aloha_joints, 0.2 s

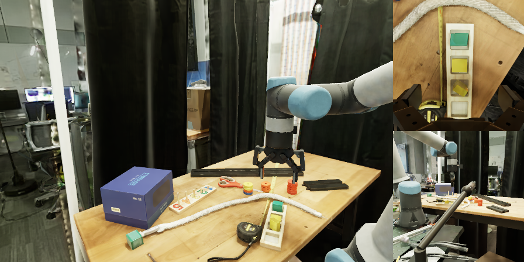R joints -217 -105 127 -113 -90 34, 362 -106 149, 0 -1 -100, -94 -33 0, 85. Camera 79 500 466, 70 -67 -24, -70 -71 -5
[-3.787, -1.831, 2.224, -1.965, -1.575, 0.585, 1.00]

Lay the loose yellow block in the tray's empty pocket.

done
